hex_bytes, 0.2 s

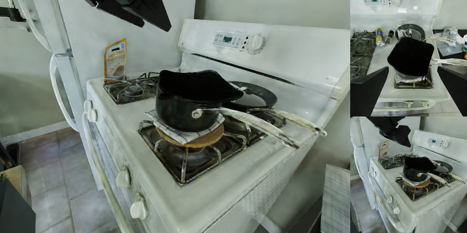R -42 10 307, 62 66 43, 57 -1 -82, 86. Camera 283, 2 53 85, 100 -4 0

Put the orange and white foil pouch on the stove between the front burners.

80D7CA8228278107FD000
